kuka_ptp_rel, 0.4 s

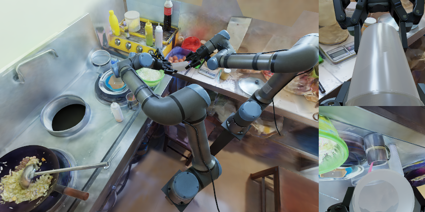R joints -91 -89 -122 -30 140 136, 500 -240 293, 32 77 -56, -86 48 16, 57. L joints -102 -124 -66 -116 31 125, 534 -175 289, -47 -78 -41, -87 49 7, 68. Camera 21 464 1048, 39 -38 -84, -69 -73 1

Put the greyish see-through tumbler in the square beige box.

R: PTP_REL {A1 -0.60, A2 0.50, A3 0.23, A4 -1.41, A5 0.28, A6 -0.83}
R: GRIP(76.3)
L: PTP_REL {A1 0.74, A2 -0.29, A3 0.74, A4 -1.48, A5 0.45, A6 1.14}
L: GRIP(27.5)
